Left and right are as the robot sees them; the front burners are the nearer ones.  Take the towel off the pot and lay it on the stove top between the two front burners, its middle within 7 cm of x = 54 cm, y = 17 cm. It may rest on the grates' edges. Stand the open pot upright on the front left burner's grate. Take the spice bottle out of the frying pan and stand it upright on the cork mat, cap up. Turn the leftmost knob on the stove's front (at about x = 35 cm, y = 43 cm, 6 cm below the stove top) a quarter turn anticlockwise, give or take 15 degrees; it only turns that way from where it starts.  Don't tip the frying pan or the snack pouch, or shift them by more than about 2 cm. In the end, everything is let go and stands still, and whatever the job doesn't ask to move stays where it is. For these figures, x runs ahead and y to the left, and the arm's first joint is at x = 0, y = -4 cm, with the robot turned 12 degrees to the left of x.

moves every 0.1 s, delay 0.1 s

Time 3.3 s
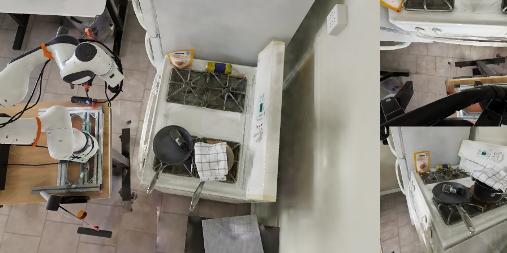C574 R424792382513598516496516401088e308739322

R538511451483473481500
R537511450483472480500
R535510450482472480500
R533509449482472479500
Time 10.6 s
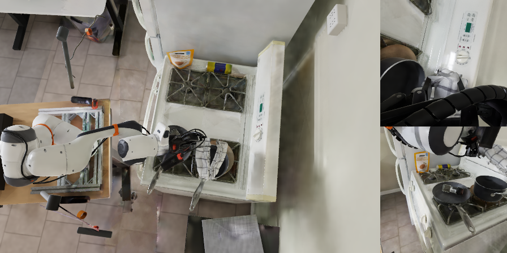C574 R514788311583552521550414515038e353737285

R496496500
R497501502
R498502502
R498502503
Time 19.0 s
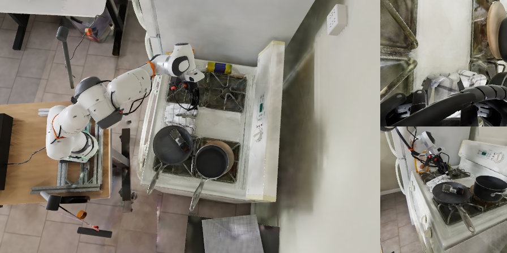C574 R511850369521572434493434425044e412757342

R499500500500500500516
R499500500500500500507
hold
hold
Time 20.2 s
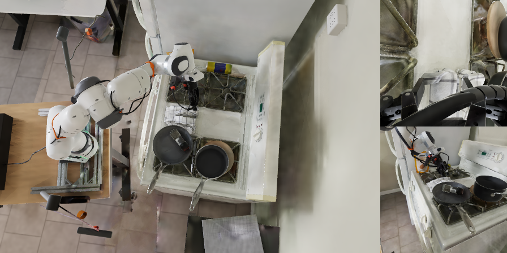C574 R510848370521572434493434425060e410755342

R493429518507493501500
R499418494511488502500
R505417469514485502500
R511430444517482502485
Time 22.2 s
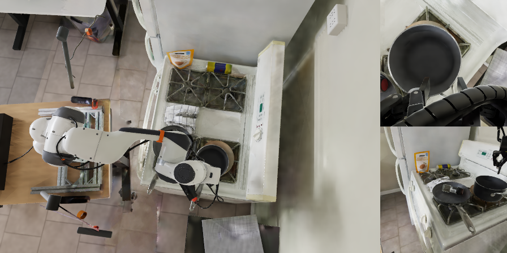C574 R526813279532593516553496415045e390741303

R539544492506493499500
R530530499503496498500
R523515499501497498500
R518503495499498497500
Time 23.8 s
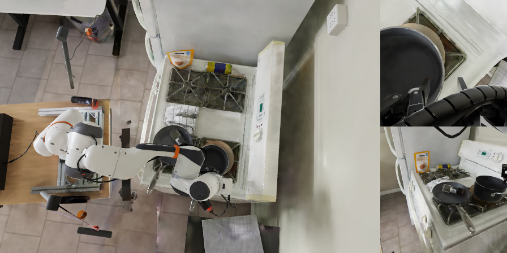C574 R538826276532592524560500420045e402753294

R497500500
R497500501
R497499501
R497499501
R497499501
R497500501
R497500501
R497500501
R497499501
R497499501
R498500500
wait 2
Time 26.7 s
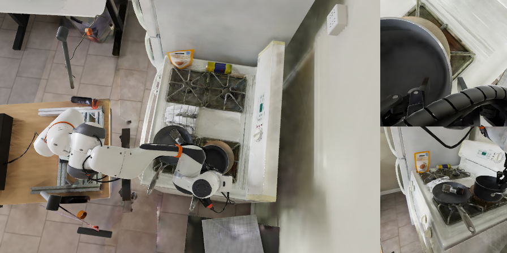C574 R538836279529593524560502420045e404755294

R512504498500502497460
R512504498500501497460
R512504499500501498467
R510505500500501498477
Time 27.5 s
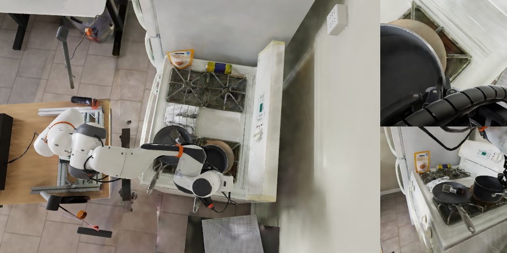C574 R540836278532592523559500419006e405756294

R503502500501500500494
R503502500
R503502500
R502502500
R502502500
R502493500502499502494
R501484501502499503494
R500470503503499504494
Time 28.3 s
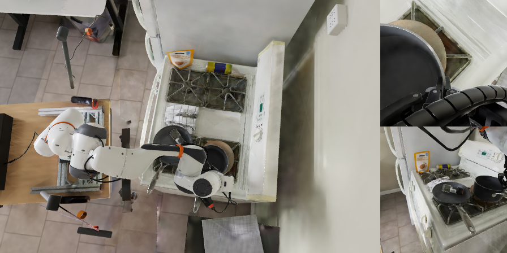C574 R541836279531592524559501419006e406757294

R498456505503500504494
R496445507503500504494
R495438509502500503494
R494440510502500503494
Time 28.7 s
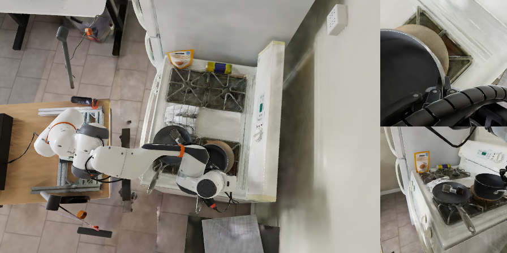C574 R541828280527593526559505420006e407758294

R492444510502500503494
R491456508
R492467505
R492475503
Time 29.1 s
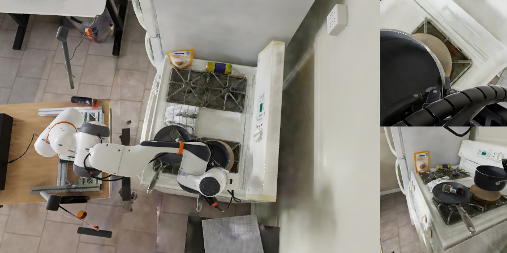C574 R541819282526593527559507420006e408758295

R492479503
R492480503
R493480503
R493481503
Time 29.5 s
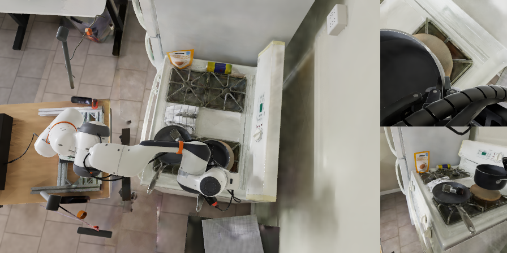C574 R541818282525593527559507420006e408758296

R494485503
R495491502
R497497501
R498502500
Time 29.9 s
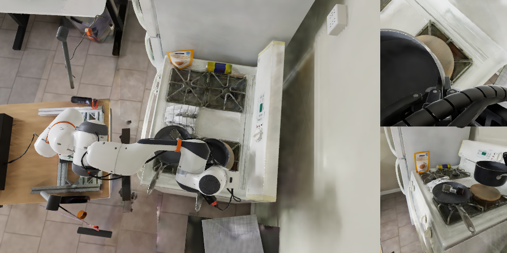C574 R540813283525593526559507420006e407757296

R499504500
R499504500
R500504501
R500503502
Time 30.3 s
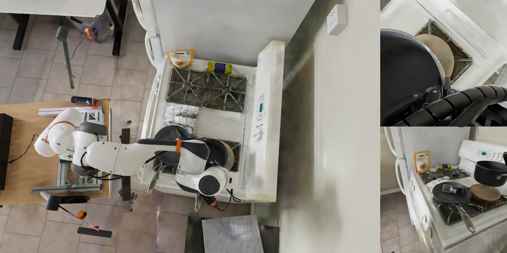C574 R539814282524593527559508420006e407756296

R501502502
R502500501
R502499500
R502499499
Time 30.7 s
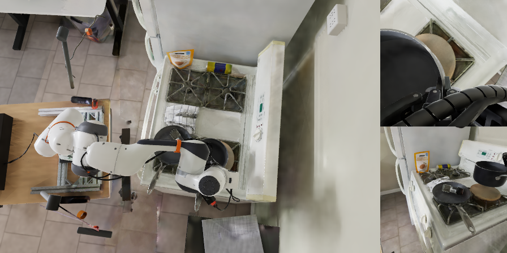C574 R539814283524593527559508420006e407756296

R502499499
R502499499
R502500499
hold
hold
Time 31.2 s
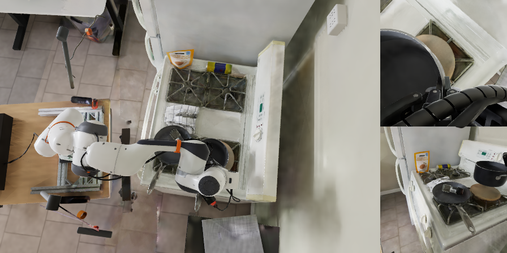C574 R539814282525593527559508420006e406756296

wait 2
R494500514500504500494
R488500527500507500494
R477500546499513500494
R466498560499517502494
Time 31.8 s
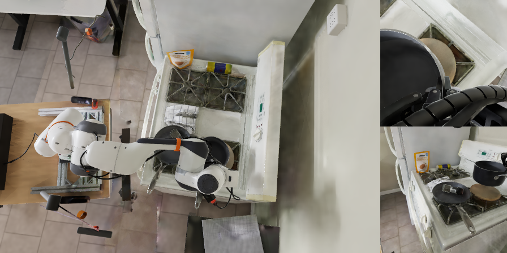C574 R540815288528592528556508418006e403752299

R457497568498521503494
R451497569498522503494
R450498567497523502494
R451499565497523502494
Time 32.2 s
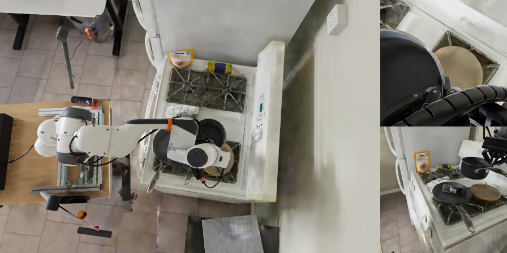C574 R533815307531592524543509410006e395742307

R452498564497523501494
R455497564498523501494
R458495563498523500494
R460494563498523500494
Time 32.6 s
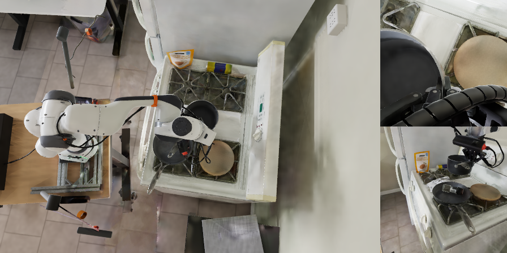C574 R520816332533593517521510403006e382733320

R462493562497523499494
R464492561496523499494
R466491561496523498494
R468490562497522497494
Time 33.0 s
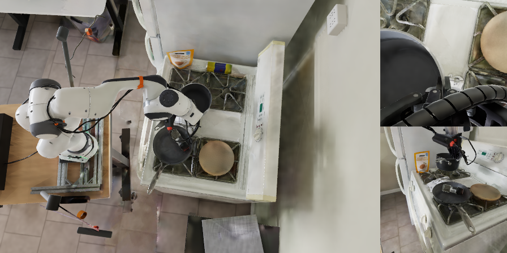C574 R510817350533594510502510400006e374730327

R470489562497522497494
R472489562498522497494
R474495560498521497494
R474502558498521497494
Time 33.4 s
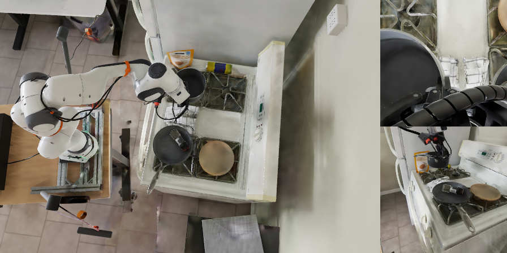C574 R499817374535594501479509403006e368729333

R481517543498517498494
R489529530498513498494
R499534515499508499494
R508535507500505498494
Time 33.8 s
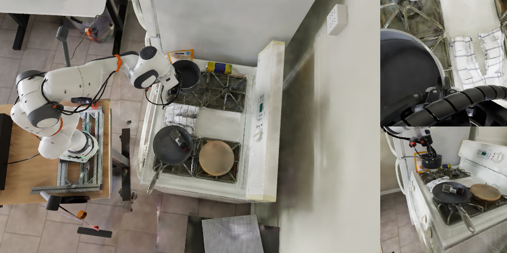C574 R490826384534594493466505406006e369729335

R513526506501502498494
R514518507502501497494
R514509507501501497494
R514504507500501496494
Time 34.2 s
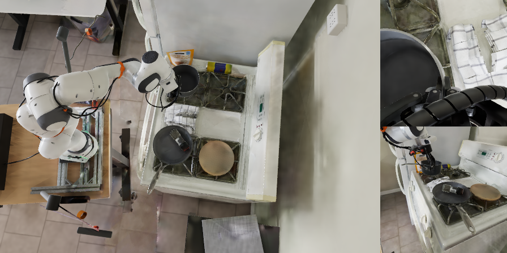C574 R490836384533594493464505407006e374730333

R514500506499501496494
R513499507499500496494
R511500507498500497494
R511502506
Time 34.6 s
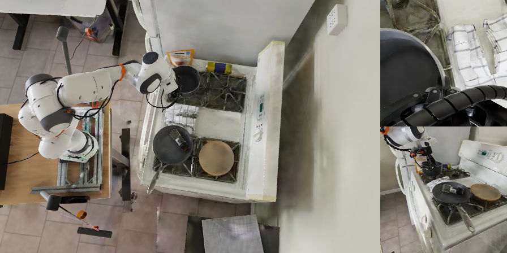C574 R491838384535593491464505407006e376731332

R510504506498500499494
R510505505
R510504505
R510503505
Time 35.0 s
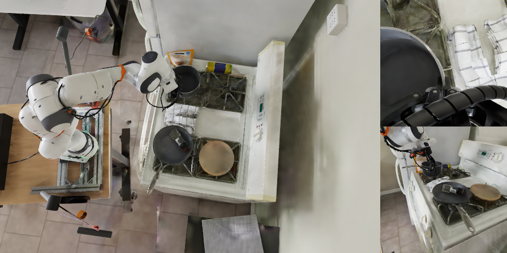C574 R491838385535593490465504407006e377731332

R510503504
R509503504
R508503504
R506503503
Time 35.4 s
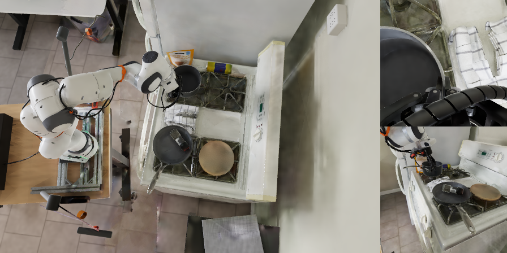C574 R492838385536593490465504407006e378731332

R505503503
R504503503
R503503502
R501503501
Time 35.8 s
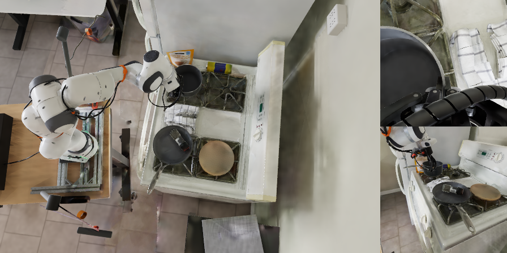C574 R493838386536593490464504407006e379732332

R499503500
R498503500
R498503499
R498503499
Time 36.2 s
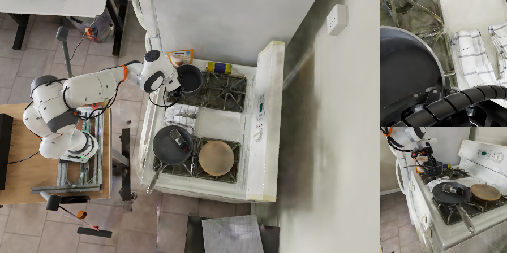C574 R494838386536593490464503407006e380732332

R498503499499500500529
R498502499499500500529
R498502499499500501528
R499499499499500500518
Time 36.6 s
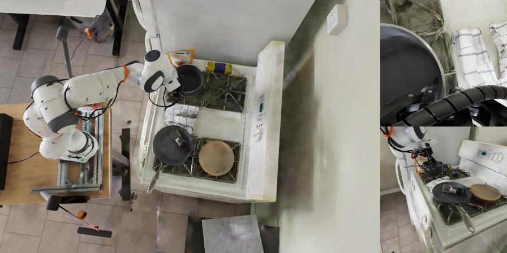C574 R493840386535593490464503407020e381732331

R500495498499500499510
R500493499
R500493499
R499494499
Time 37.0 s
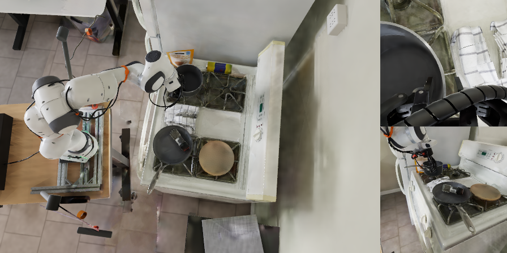C574 R494840386535593490464503407035e382733331

R498495498
R498497498
R498498498
R498500498
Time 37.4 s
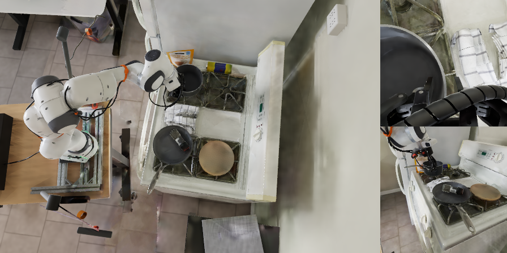C574 R494839386536593489464503407035e381732332

R498501499
R492487500
R486471502
R479452492505502506523
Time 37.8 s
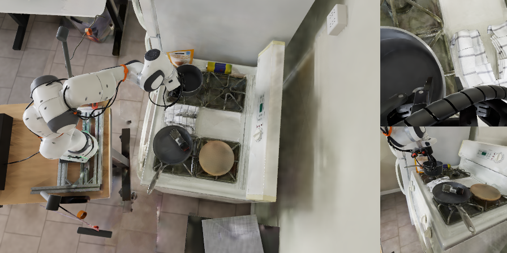C574 R493836386536593489463503407035e377731333

R474437480509504510523
R481447457514507515520
R490462442517509518511
R499482434521510522500
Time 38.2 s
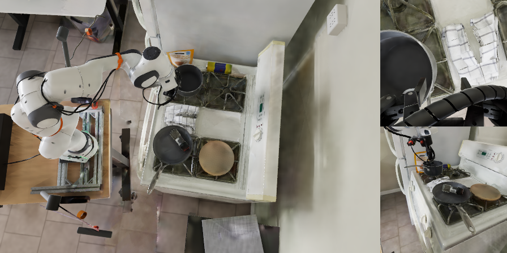C574 R486821378522597496455507411058e367729335

R506496433524510524500
R511503435526510525500
R514505439528510525500
R516505442529510525500
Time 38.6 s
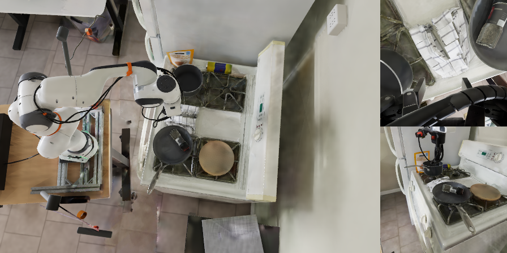C574 R483819354499599515440511421057e369729330

R519504443529511524500
R520508443529511524500
R521512442529511523500
R521527452525509518500
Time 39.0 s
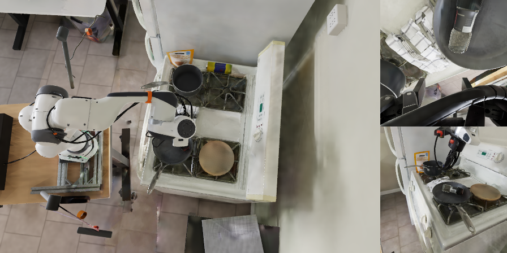C574 R483820335479590539427512433057e382733317

R521541462520506513500
R518546479514503508500
R514545491510501504500
R512529498507500501500
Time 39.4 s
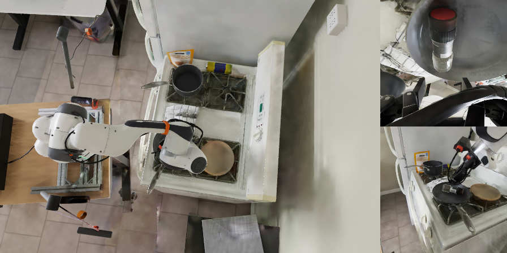C574 R485831325471581552422511439057e392740307

R512515499504500499500e513510496
R513506498503500497500e509506499
R513502498502501497500
R512502500503501497500
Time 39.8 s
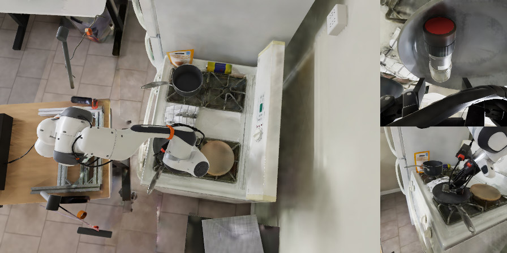C574 R486836325469579553422511438057e396743305

R510503500503501498500
R509504499503501498500
R507505499
R506505500
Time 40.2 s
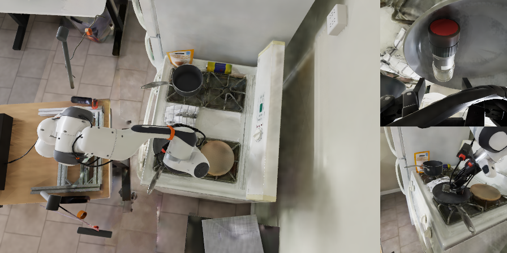C574 R487835324471578555422514439057e396743305

R504504501
R503502501
hold
hold
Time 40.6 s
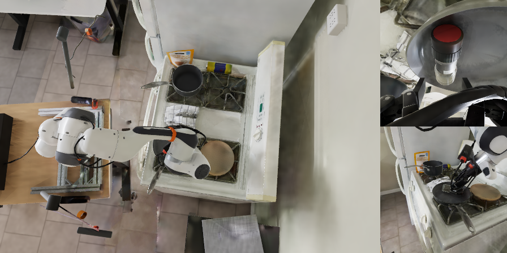C574 R488837325471578556422515439057e397744304

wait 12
R497507501
R496514503
R495523505
R495530507
